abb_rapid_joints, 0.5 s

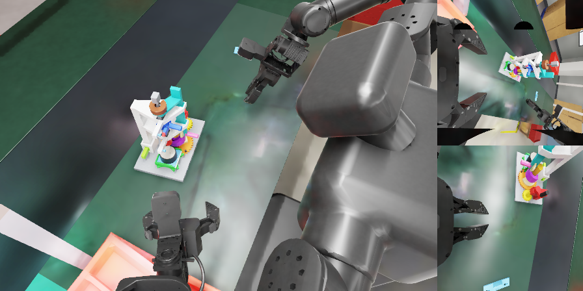R joints -63 -97 85 -134 -107 38 -32, 335 -340 82, 35 9 -93, 26 -97 1, 31. L joints -43 102 -59 -153 77 27 2, 297 137 191, 40 -58 -71, -82 -57 0, 108. Camera 101 321 886, 25 -46 -85, -88 -47 0
T_ROB_R: MoveAbsJ [-63.1,-96.7,85.3,-133.5,-106.5,38.1,-31.6], vmax, fine, tool0;
T_ROB_R: g_MoveTo 30.7;
T_ROB_L: MoveAbsJ [-42.6,102.1,-59.1,-153.4,77.4,27.5,1.8], vmax, fine, tool0;
T_ROB_L: g_MoveTo 107.8;

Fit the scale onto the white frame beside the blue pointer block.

T_ROB_R: MoveAbsJ [-65.3,-94.0,81.6,-121.0,-103.9,49.8,-21.5], vmax, fine, tool0;
T_ROB_R: g_MoveTo 32.1;
